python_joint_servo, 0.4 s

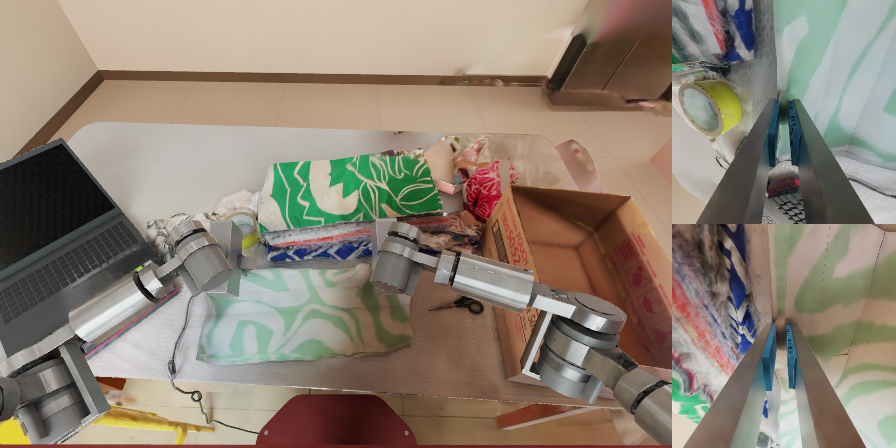R joints 148 -99 8 57 39 -74 -23, 451 -100 72, 34 2 -94, -94 -4 -34, 9. L joints -111 -86 143 -91 -3 89 35, 442 230 74, 32 1 -95, -95 -4 -32, 8. Torso joints 257. Base. Head 0 53. Camera 59 -1 756, 61 0 -79, 0 -100 0
right.servo_j([2.590, -1.724, 0.132, 0.990, 0.681, -1.294, -0.403])
right.gripper.move(0.009)
left.servo_j([-1.929, -1.500, 2.498, -1.584, -0.061, 1.555, 0.609])
left.gripper.move(0.008)
torso.move(0.257)
base.move(0.000, 0.000, 0.000)
head.move(0.000, 0.920)

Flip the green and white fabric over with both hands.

right.servo_j([2.654, -1.702, 0.315, 1.230, 0.681, -1.611, -0.375])
right.gripper.move(0.000)
left.servo_j([-2.035, -1.525, 2.501, -1.766, -0.148, 1.813, 0.607])
left.gripper.move(0.000)
head.move(0.000, 0.918)
